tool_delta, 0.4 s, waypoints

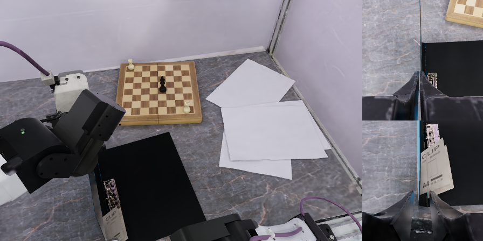R -153 667 166, -31 22 93, 95 5 31, 24. L -206 477 344, -33 52 79, 94 8 34, 2. Camera 717, 1 77 63, 100 -1 0

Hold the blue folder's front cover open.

R515513451503497477501 L502504500500500500498
